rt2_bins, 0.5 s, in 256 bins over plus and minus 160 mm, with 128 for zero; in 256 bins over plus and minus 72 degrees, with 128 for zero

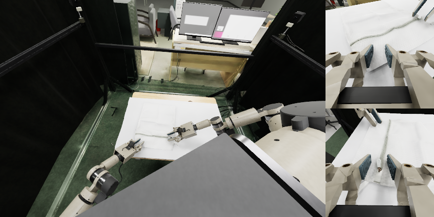R 363 -241 34, 30 73 -62, 92 -38 0, 34. L 424 -54 20, 39 -72 -57, -88 -47 0, 25. Base. Head -27 52. Camera 117 -23 743, 54 -32 -78, -46 -89 5

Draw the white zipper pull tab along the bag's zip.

0 129 128 127 129 128 127 255 128 128 128 128 128 128 175 128 128 128 128 128
